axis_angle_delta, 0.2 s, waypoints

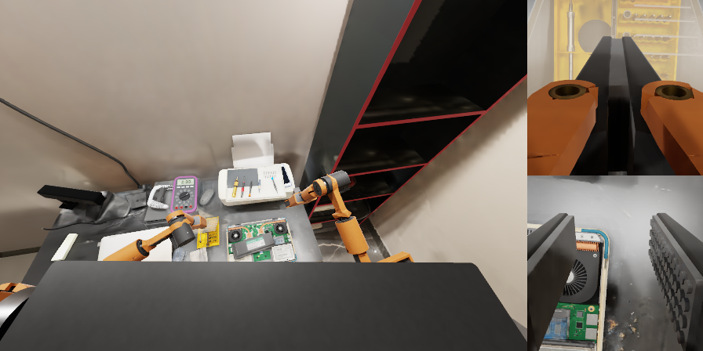R 471 -141 203, 34 9 -94, 25 -97 0, 35. L 391 290 125, 29 5 -96, 19 -98 1, 0. Base. Camera 56 2 956, 61 0 -79, 0 -100 1

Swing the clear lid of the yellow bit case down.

right position: 0.0 0.0 0.0; gripper: 3.7
left position: -1.7 -0.3 -2.4; rotation: -0.88 -0.46 -0.16 0.1
base: 0.0 0.0 0.0
